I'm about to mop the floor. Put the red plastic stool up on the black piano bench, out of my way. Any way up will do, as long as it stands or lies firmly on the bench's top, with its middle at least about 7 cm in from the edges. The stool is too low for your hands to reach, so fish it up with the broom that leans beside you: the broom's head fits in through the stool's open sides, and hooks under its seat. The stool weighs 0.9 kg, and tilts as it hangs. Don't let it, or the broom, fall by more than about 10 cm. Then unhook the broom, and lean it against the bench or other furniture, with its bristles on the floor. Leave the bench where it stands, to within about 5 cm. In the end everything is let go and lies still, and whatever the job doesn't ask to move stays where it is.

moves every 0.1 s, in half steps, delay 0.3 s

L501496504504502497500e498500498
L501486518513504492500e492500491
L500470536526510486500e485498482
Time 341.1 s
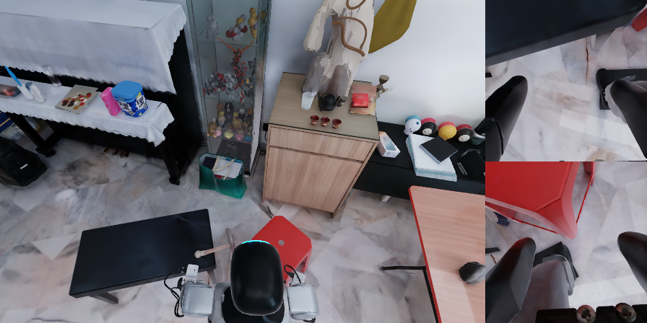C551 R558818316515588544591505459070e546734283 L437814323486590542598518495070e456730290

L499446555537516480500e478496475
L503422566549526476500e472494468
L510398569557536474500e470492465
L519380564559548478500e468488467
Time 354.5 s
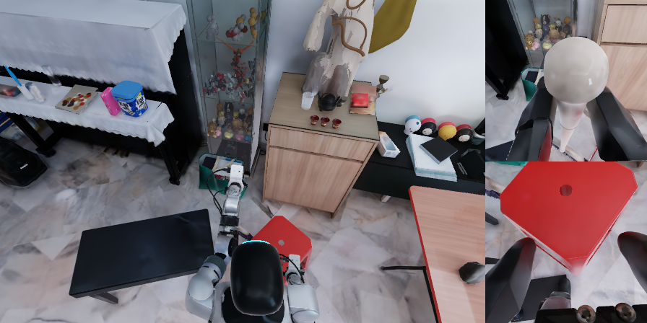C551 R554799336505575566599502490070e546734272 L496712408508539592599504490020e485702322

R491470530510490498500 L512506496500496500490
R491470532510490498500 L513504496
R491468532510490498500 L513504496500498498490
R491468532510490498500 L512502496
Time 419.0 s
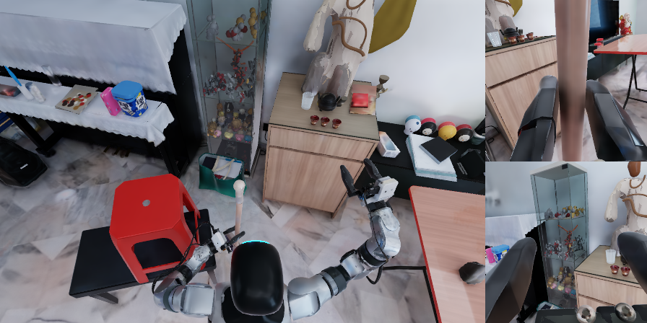C551 R581638358474475593596501527069e583687300 L501728350586490550551515415018e438719291

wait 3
R496498501500498498500e500498500
R480498503499492496500e498494502
R459496507499484494500e497492507
R435494509498474490500e494488511
R410494507498462488500e492484515
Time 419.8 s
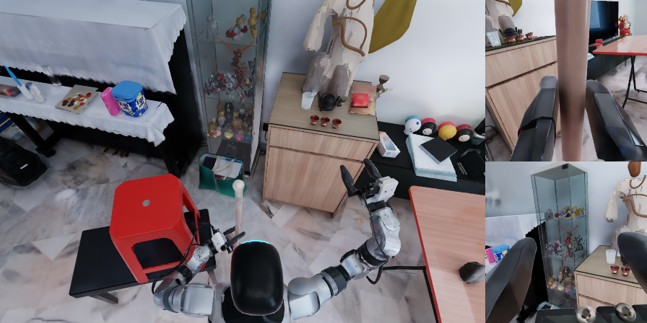C551 R580638358473475593596501528069e582686300 L501729349586490550551514415018e438719291

R393496506498456486500e490480516
R382498499497450484500e489478518
R373502493495446483500e487474518
R369504483495442481500e485470519
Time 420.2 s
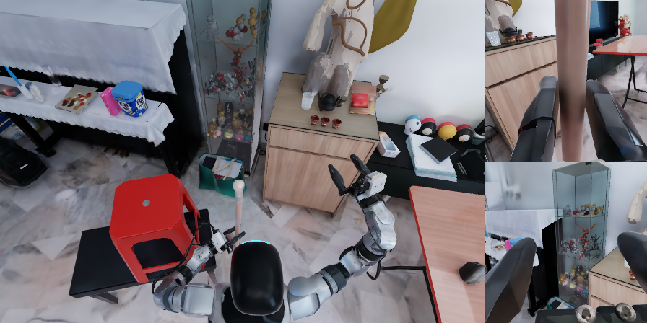C551 R569637359458477588590495543069e581684302 L501729349586490550551514415018e438719291

R370510475492442479500e483468519
R377512466492442479500e483468517
R384516459490442479500e482466515
R395516453489444482500e482466511
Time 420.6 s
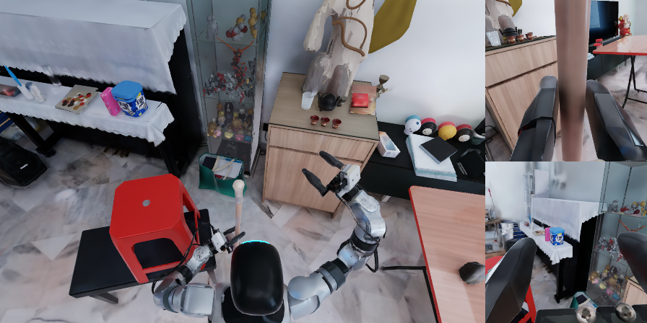C551 R547636357430485570571486569069e579679305 L501729349586490550551514415018e438719291

R407516451487448482500e481466509
R419516451487452484500e481466507
R429514453487458486500e483470505
R442512455488462488500e484472503
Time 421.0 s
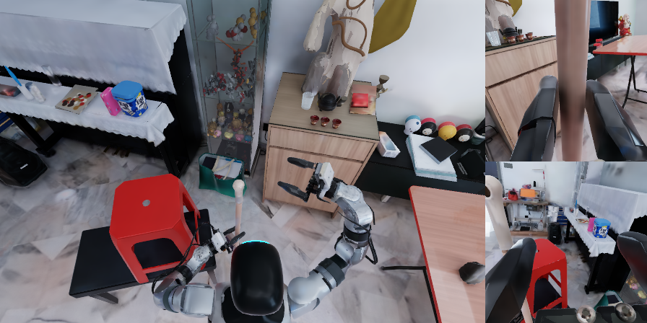C551 R526637349409498542542481589069e576673307 L501729349586490550551514415018e438719291

R452508457488466490500e486474502
R463506464490472491500e488478500
R471504470491478495500e490482500
R480500477493482497500e492486501
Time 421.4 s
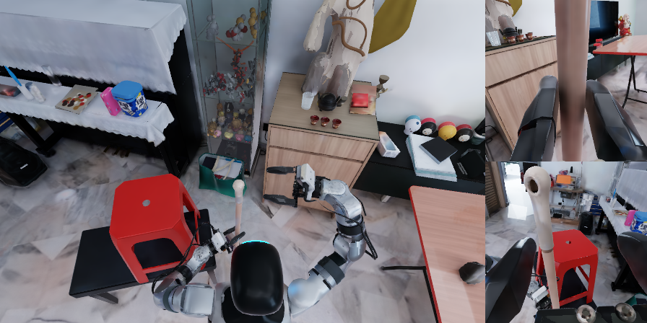C551 R515640341402510520518484597069e574667308 L501729349586490550551514415018e438719291

R487498484496488499500e494492501
R494494491498494502500e496496501
R495494495
R497492494
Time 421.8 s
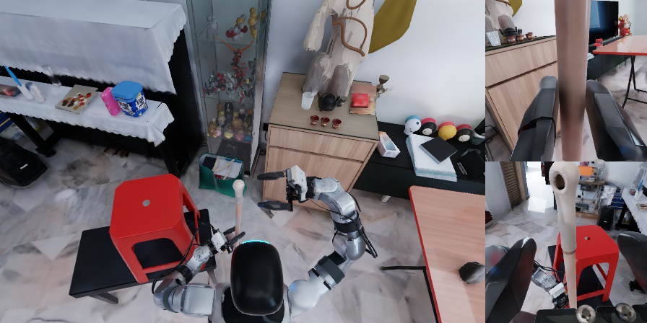C551 R510641336401515508506488599069e572664307 L501729349586490550551514415018e438719291

R497492496
R497492496
R497492496
R497494496
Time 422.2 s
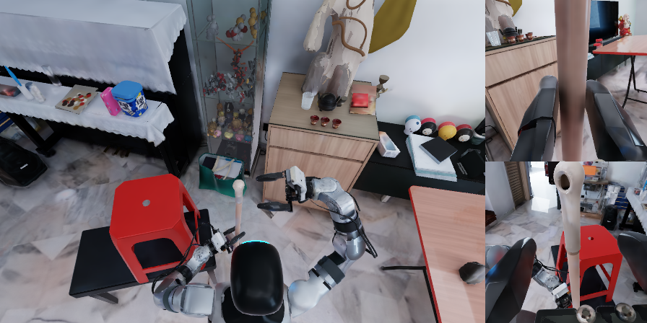C551 R510641335401515506504489599069e572664307 L501729349586490550551514415018e438719291

R499496496
R500496498
hold
hold
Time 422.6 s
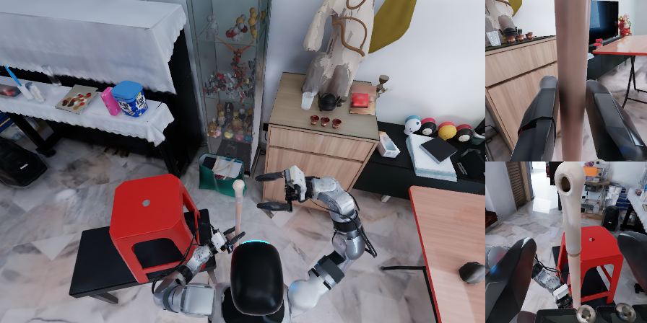C551 R509641335401514505503489599069e572664308 L501729349586490550551514415018e438719291

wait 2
R488500500
R476498500
R469498497
R469498497
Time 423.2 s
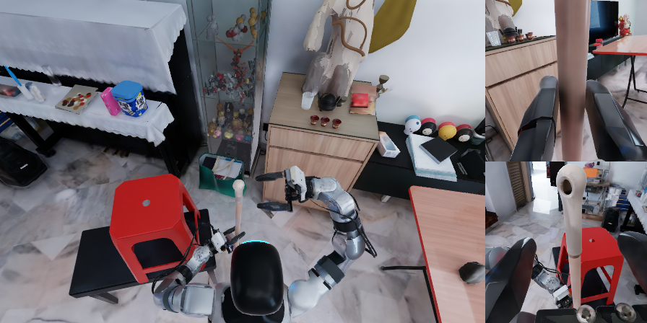C551 R509640335401514505504489599069e572663308 L501729349586490550551514415018e438719291

R475500498
R477500498500498498488
R479500497500500498488
R479500497500500498493
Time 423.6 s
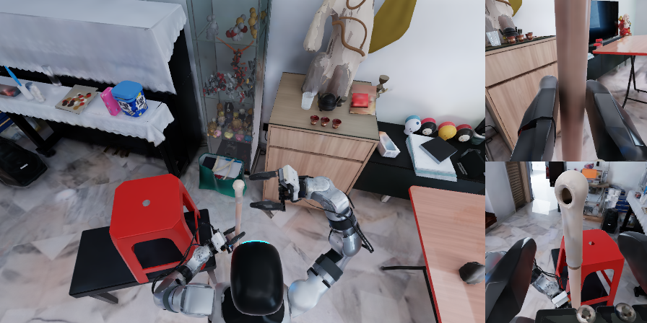C551 R504640335401514505503488599069e570663310 L501729349586490550551514415018e438719291

R484502501
R484502499
R486502498e487506516
R486502500e487506516
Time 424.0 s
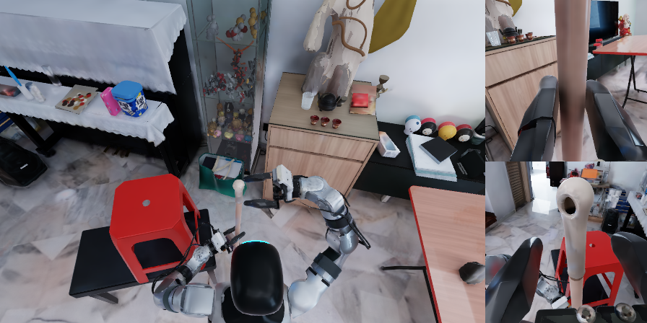C551 R501639335401514505503488599058e568662311 L501729349586490550551514415018e438719291

R490500502
R495498505
R492500503
R492500501
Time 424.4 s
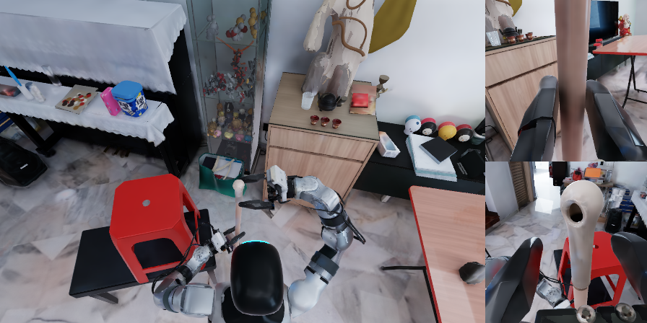C551 R497639334401514503501488599058e565662313 L501729349586490550551514415018e438719291

R492500501500502500488
R490500502498500500488
R489500498498500500493
R489500498
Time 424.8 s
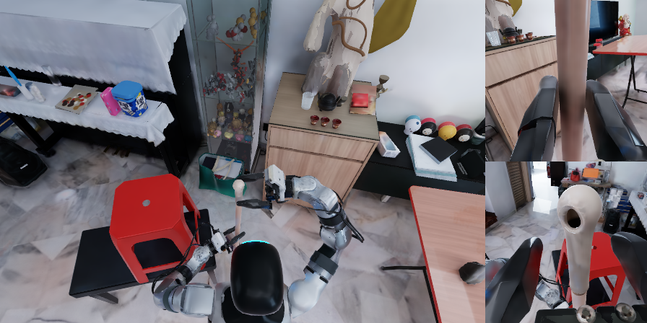C551 R496639335401514505503488599055e565662314 L501729349586490550551514415018e438719291

R492500499
R489502498
R489500498e488504512
R492500499e488504512
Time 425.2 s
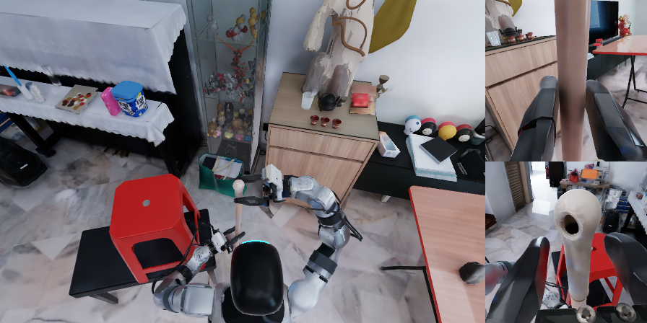C551 R494639335401514505504489599046e563662315 L501729349586490550551514415018e438719291

R498502502502500498460
R505502507500504500460
R503504504500502498469
R502504500500500498481
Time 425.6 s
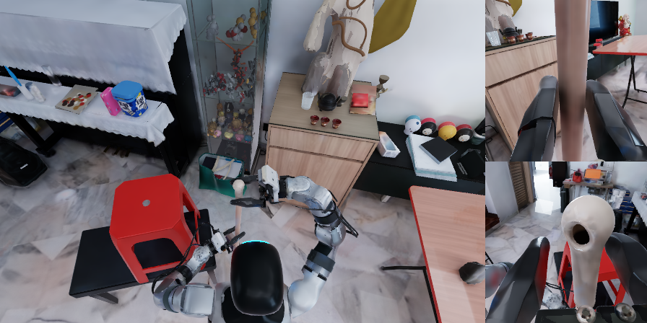C551 R492639334401514503502488599039e562662316 L501729349586490550551514415018e438719291

R502504500500500498481
R500504502500500498481
hold
hold
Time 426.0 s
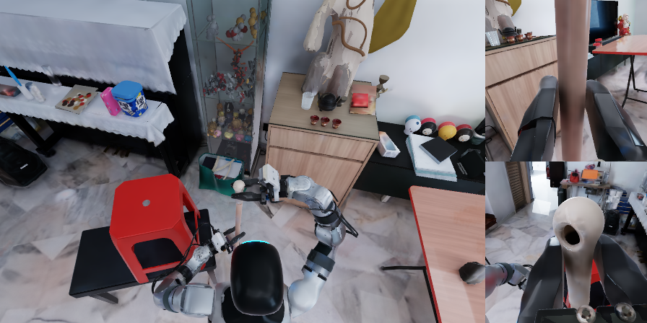C551 R493638335401514505503488599020e562662316 L501729349586490550551514415018e438719291

hold
hold
L500498500500500498540
L500498500500500498540
L500504500498500500540
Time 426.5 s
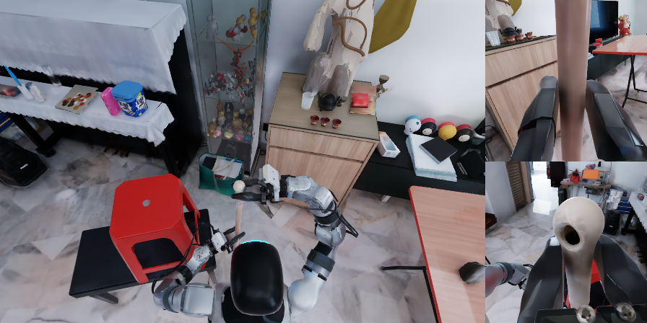C551 R493638335401514504503488599020e562662316 L501729349586490550551514415018e438719291

R499488496503500506490 L500508502498500502523
R499486496505500505490 L500506500498500502509
R499488496 L500506500
R501494496 L500504500
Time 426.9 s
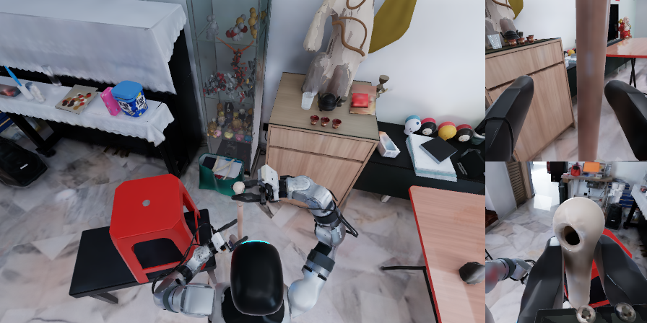C551 R493641335402517505503490599020e562662316 L501727349586488550551514415063e438719291

R502496498
hold
hold
hold
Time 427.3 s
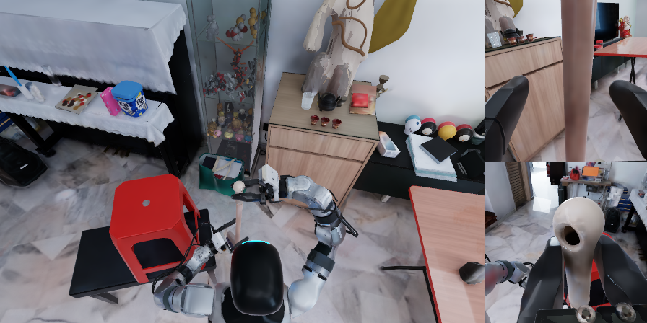C551 R493639335401515505503488599020e562662316 L501728349586489550551513415068e438719291

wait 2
L496512499498500502500e500500498
L480540489493500509500e496500490
L459582474485500521500e492498479
L437620450479502530500e488496467
L418646424472506539500e487494462
L401656395467512544500e487492458
L388654365461516547500e486488456
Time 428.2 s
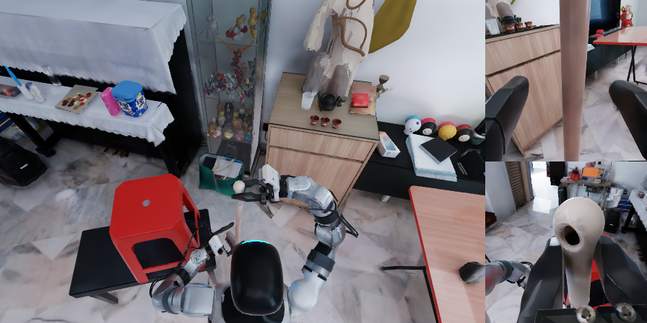C551 R493639335401515505503488599020e562662316 L496737347586499551551513415068e437719288

L380638340459520547500e486486456
L379616322455522548500e487484458
L384588319457524544500e489482461
L398560328457524536500e490484467
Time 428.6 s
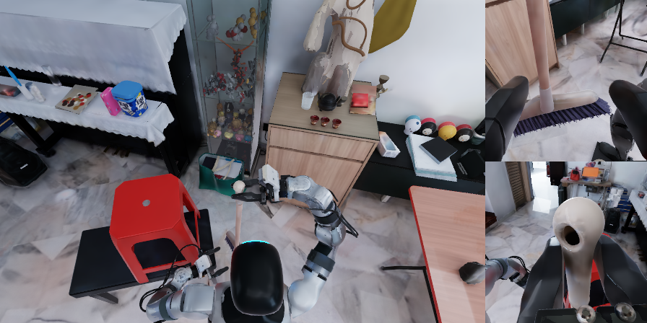C551 R493639335401515505503488599020e562662316 L478763328585531542543507410068e435717281

L419536357464520528500e494488475
L443518400475514518500e495490483
L470508442486508511500e498494490
L487506470491504506500
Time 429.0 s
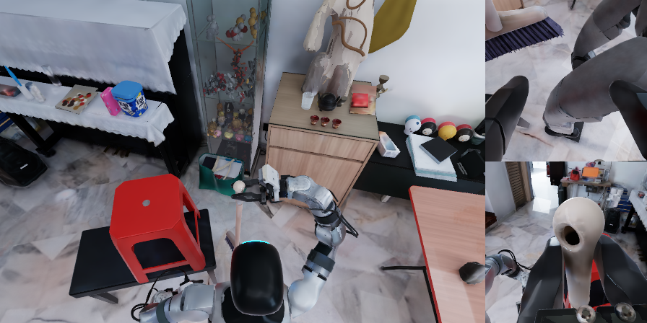C551 R493639335401515505503488599020e562662316 L460777300578559521531493405068e433714274

L492504479492502503500
L493504481492502501500
L493504483494500503500
L493504485
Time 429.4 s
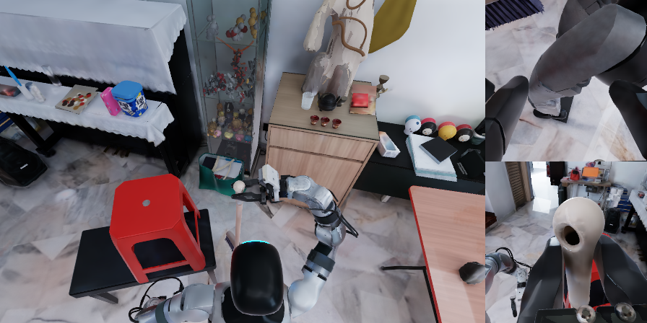C551 R493639335401515505503488599020e562662316 L455778292576564513527489404068e432713273

L496502488
L500502488
L499502492
L499502494
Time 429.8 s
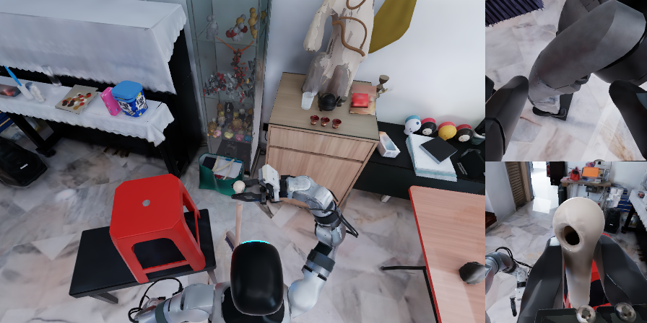C551 R493639335401515505503488599020e562662316 L454779291575565513527488405068e432713273

hold
hold
hold
R497506507498502500490e498504502
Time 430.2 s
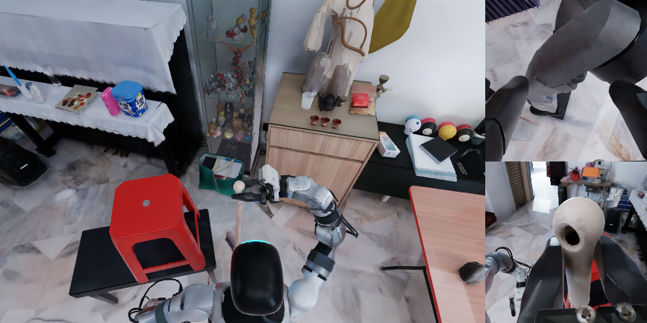C551 R493639335401515505503488599020e562662316 L454779290575565512527487404068e432713272

R488522526495508497490e495508507
R477548555492516491490e488514514
R463580579491522485490e481520521
R456614603490530477490e476528528
R452644613491534471490e473536531
R454672611492536467490e467542532
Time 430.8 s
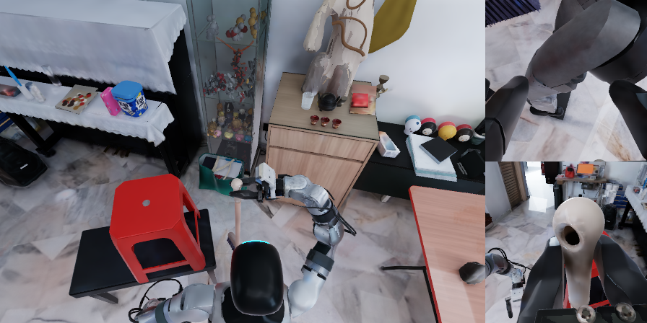C551 R491644340402517510508491599020e560664318 L454779290575565512527487405068e432713272

R458696602498536462490e466550530
R463714583501532457490e464556528
R467724558507526454490e460562525
R475726533511518456490e459566519
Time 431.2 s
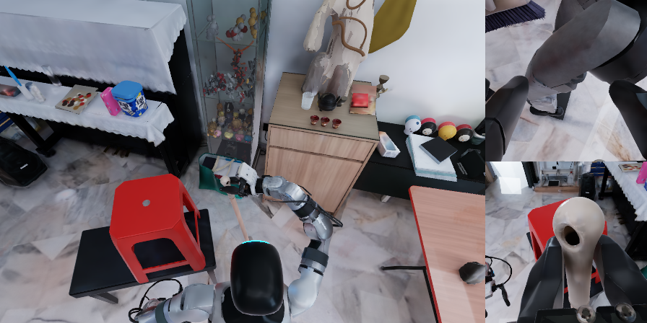C551 R483670360410535527528495596020e555671323 L454779290575565512527487405068e432713272

R478718504515510457490e460570513
R478706477520502460490e459570507
R480688455523496466490e460568501
R481666434522488472490e463564494
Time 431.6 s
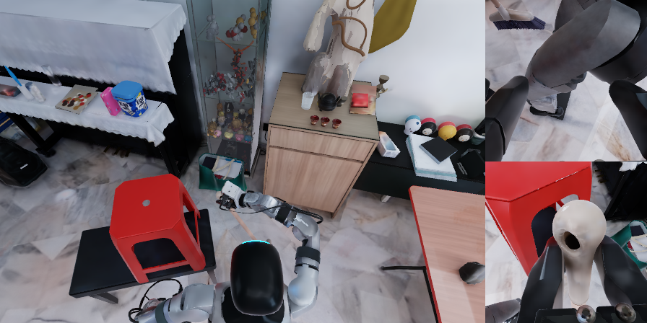C551 R477711369428556540539486591020e548683327 L454779290575565512527487405068e432713272

R482642420521484478490e466560490
R481620410520482485490e467556485
R483598410518480489490e471550485
R486578415515482493490e475542484
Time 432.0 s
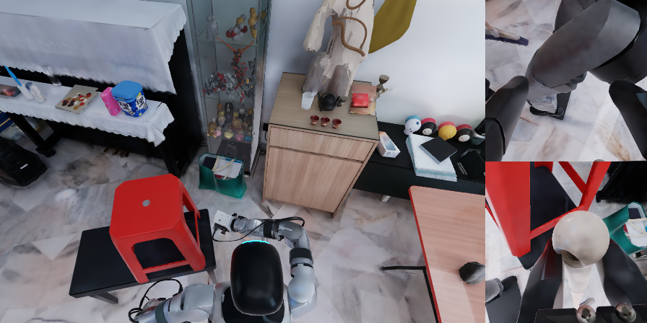C551 R473744360438565544532470590020e541695327 L454779290575565512527487405068e432713272

R492560426513484496490e479534485
R494540440510486498490e486524488
R495522458508490499490e490514491
R496510476506494499490e493508495
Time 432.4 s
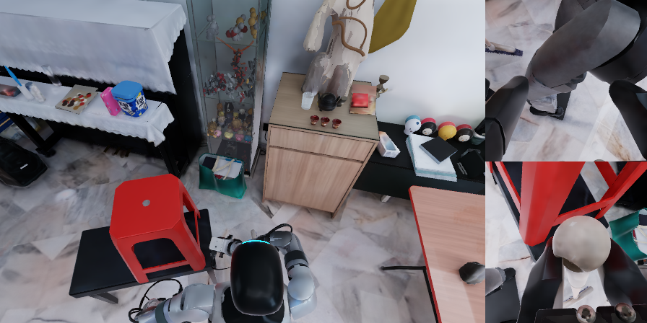C551 R470761345437565542521462590020e536704325 L454779290575565512527487405068e432713272

R500506488504496497490
R501504494
R501504494
R501504494
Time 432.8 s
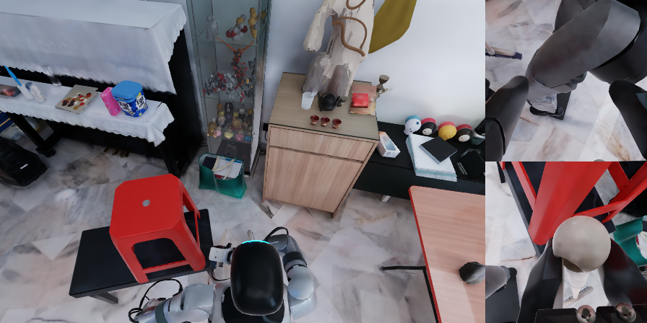C551 R469764339434563541518460590020e535706323 L454779290575565512527487405068e432713272

R501504494
R501502496
R501502496
R499502496
hold
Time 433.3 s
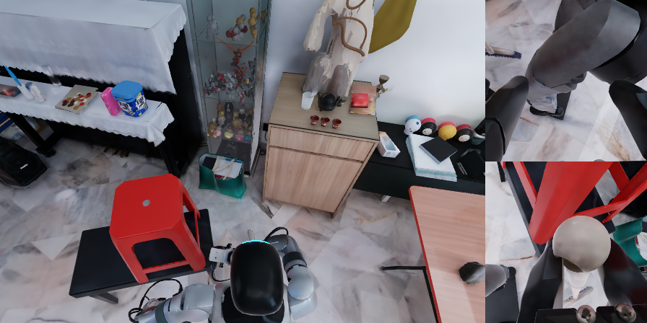C551 R469765339434563541517459590020e535706323 L454779290575565512527487405068e432713272

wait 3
R492500499501492506490
R483500497500482514490
R471498495500474522490
R462494492498470527490
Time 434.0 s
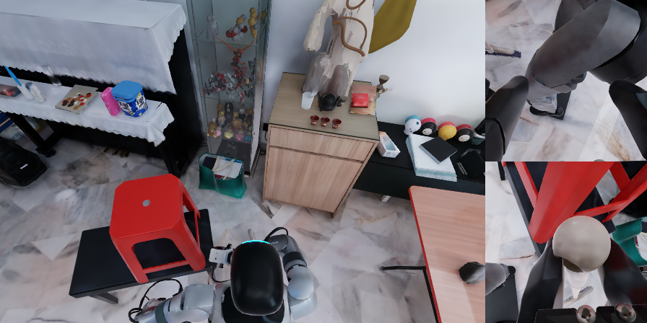C551 R469765338434563541516459590020e535707323 L454779290575565512527487405068e432713272

R471494495499478518490
R477502496500484510490
R481514497500490502490
R484522501
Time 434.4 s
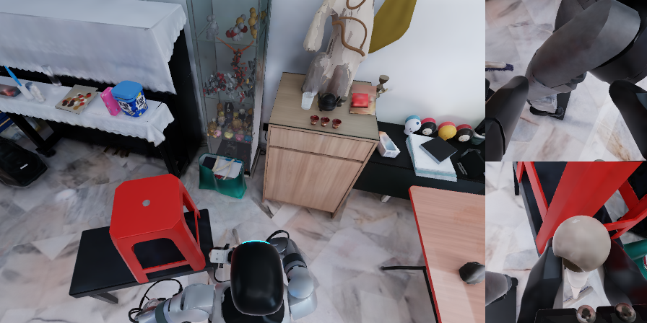C551 R465766337423556531508461592020e535710321 L454779290575565512527487405068e432713272

R484518501500496502490
R482514499501494504490
R484508499501494504490
R485506496502496500490
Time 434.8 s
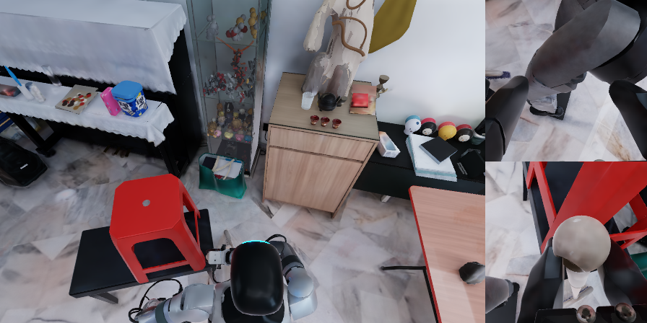C551 R461769336421555526503461592020e532713319 L454779290575565512527487405068e432713272

R487508496
R489510496501502496490
R489512496499502494490
R489510496
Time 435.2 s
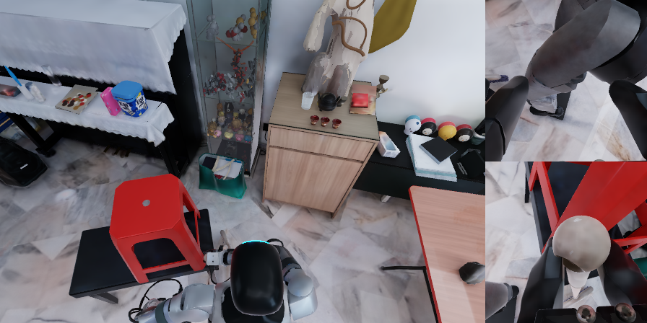C551 R458771335420554525501460592020e529715316 L454779290575565512527487405068e432713272

R491508497499502496490
R493508497
R491506495
R491506497500500498490
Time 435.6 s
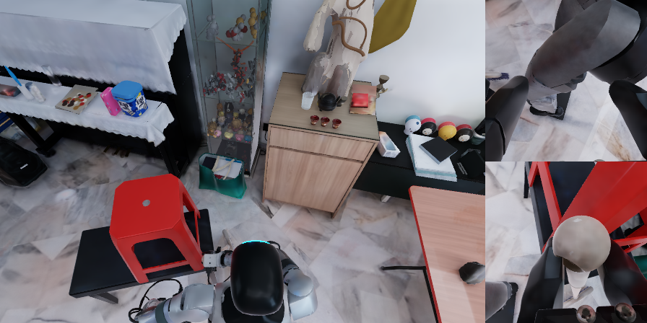C551 R457773335422557526501459591020e526716315 L454779290575565512527487405068e432713272

R491506495499500496490
R493504495
R495504495
R495504493
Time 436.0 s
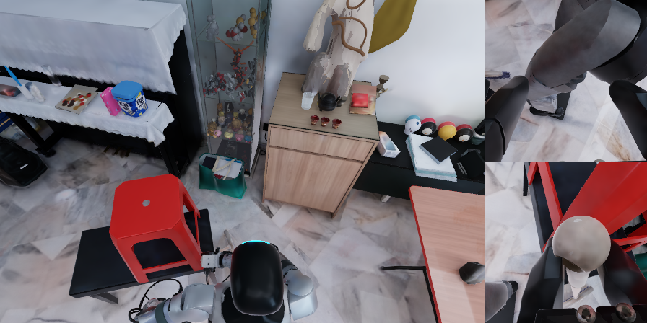C551 R455774335423558527501459591020e524716313 L454779290575565512527487405068e432713272

R490502491498500498490
R488502492497500496490
R488502492
R491502495499502496490
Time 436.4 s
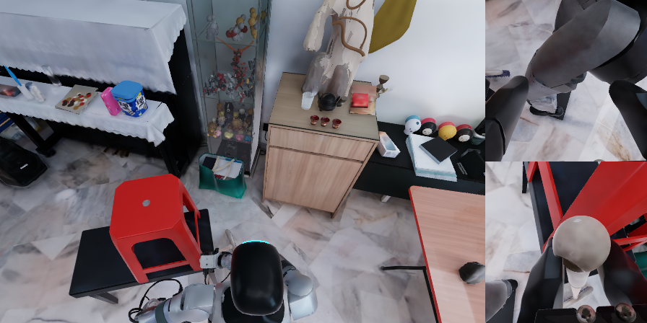C551 R455774334424559527501458591020e523717312 L454779290575565512527487405068e432713272

R492500499
R494498499
R496498501
R498498498
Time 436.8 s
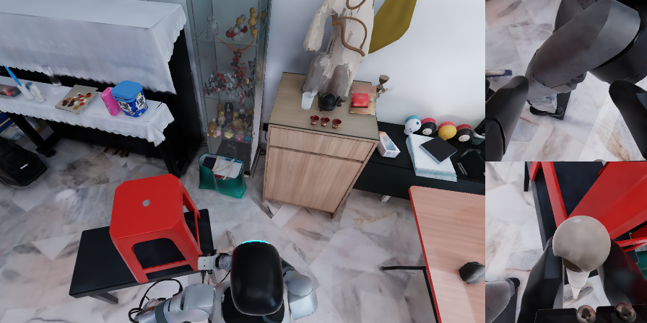C551 R453775333426561527500459591020e521716311 L454779290575565512527487405068e432713272

hold
R497498496
R498498498
hold
hold
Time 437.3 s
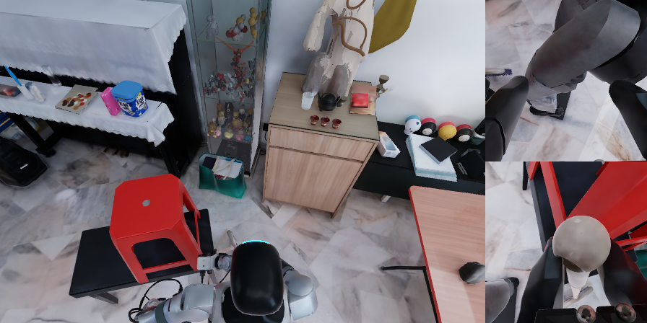C551 R453775333426561528500459591020e520716311 L454779290575565512527487405068e432713272

hold
hold
hold
hold
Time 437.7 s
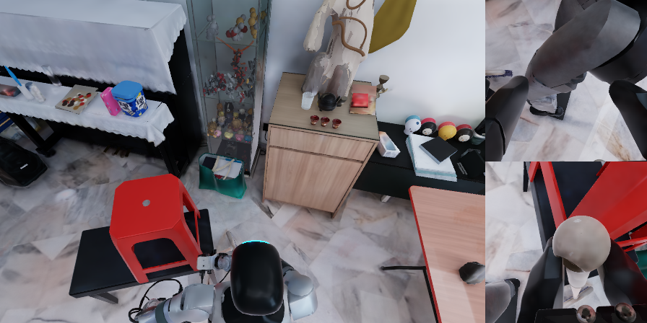C551 R452775333426561528500459591020e520716311 L454779290575565512527487405068e432713272

hold
R509496505499500504490
R520494509499500508490
R526490510498498512490
R526488508498498514490
R519484505499496516490
R517484505499498516490
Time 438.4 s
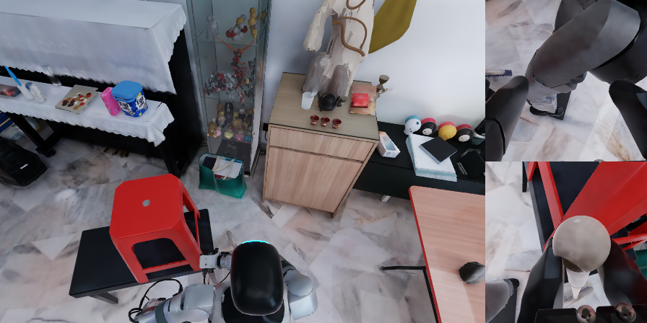C551 R455775335425560528502459591020e523716313 L454779290575565512527487405068e432713272

R517486505498498514490
R517490503498498511490
R508500501499500506490
R499508496
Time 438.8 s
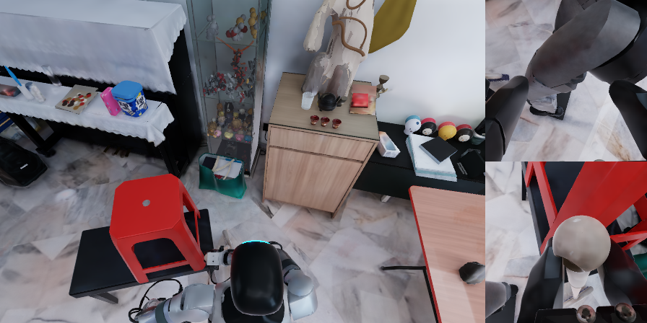C551 R460773337420554527504460592020e528717315 L454779290575565512527487405068e432713272

R495514497500500500490
R496512499
R498512502502502498490
R500510502
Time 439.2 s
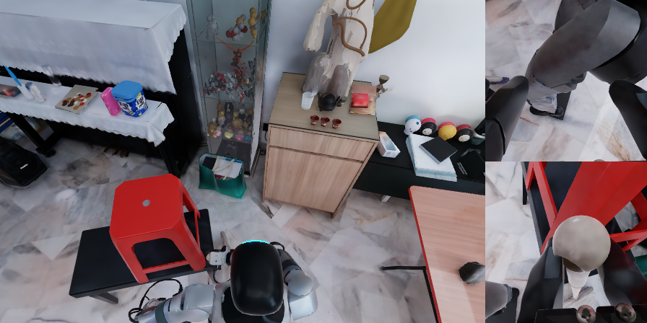C551 R461773336419552526505462592020e529718314 L454779290575565512527487405068e432713272

R498506498
R493504495499500496490
R491504495
R493506495499502496490
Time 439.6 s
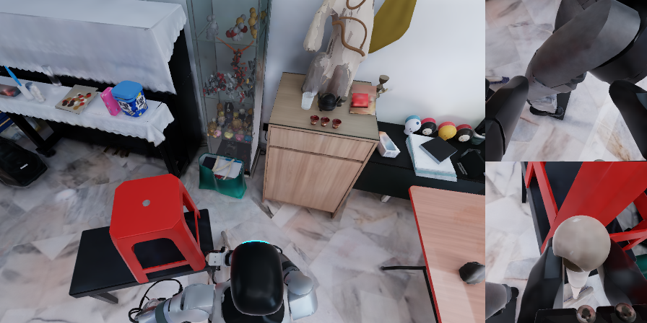C551 R460775337419553527505461592020e527719312 L454779290575565512527487405068e432713272

R493504497499504496490
R493504497
R494504501501504496490
R492502499
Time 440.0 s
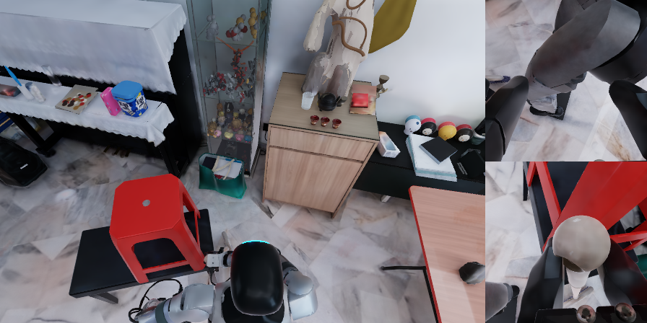C551 R458776336420554526504461592020e526719312 L454779290575565512527487405068e432713272

R491502497499502496490
R494504499
R496506499499504494490
R498504500
